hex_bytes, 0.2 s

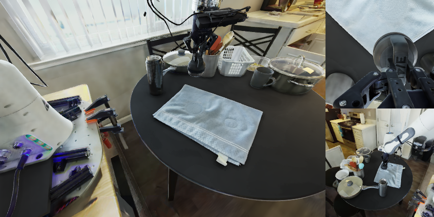R 139 234 551, 2 99 11, -97 4 -22, 20. Camera 478, -3 69 72, 100 4 0

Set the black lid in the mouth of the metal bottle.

6FA9356F88177BB8FCFF3
